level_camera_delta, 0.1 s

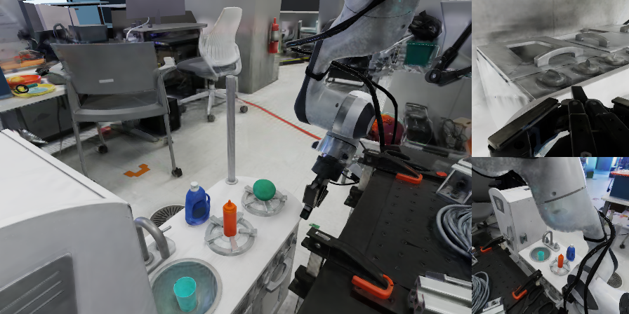R 189 523 566, -41 82 -39, -49 -56 -67, 0. Camera 558, 0 52 86, 100 0 0

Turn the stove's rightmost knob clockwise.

R496506491500500500500
